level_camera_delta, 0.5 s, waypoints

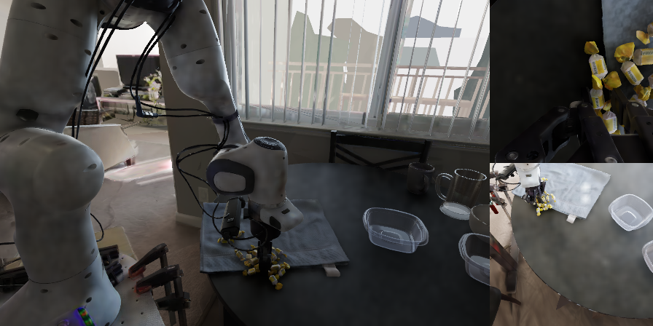R 52 536 553, -1 100 -1, 8 1 100, 27. Camera 557, 0 40 92, 100 0 0

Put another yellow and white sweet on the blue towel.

R503501500501497500499
